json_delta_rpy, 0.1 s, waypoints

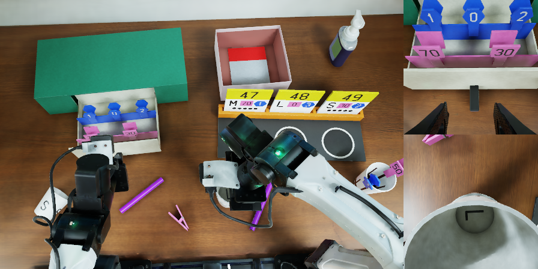R 182 -49 150, -1 26 -97, 100 2 -1, 86. L 263 239 128, 74 6 -67, 8 -100 -1, 36. Camera 26 38 897, 35 -2 -93, -4 -100 1

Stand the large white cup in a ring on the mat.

{"right": {"position": {"x": 0.9, "y": 0.7, "z": 19.9}, "rotation": {"roll": -0.1, "pitch": -0.3, "yaw": -0.1}, "grip": 0.82}, "left": {"position": {"x": 0.0, "y": -0.2, "z": -1.1}, "rotation": {"roll": 0.1, "pitch": 0.1, "yaw": -0.1}}}
